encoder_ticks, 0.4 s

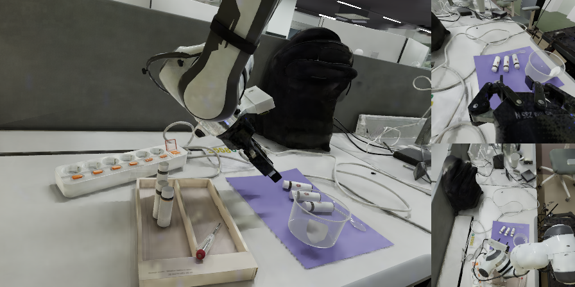R joints 20 42 -13 -110 -39 116 -33, 509 -100 83, -28 -75 -60, -93 36 -1, 64. Camera 78 330 350, 80 -48 -36, -45 -88 18
2273,2521,1898,800,1602,3365,1668,64

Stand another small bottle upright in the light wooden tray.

2208,2595,1879,891,1632,3367,1632,64
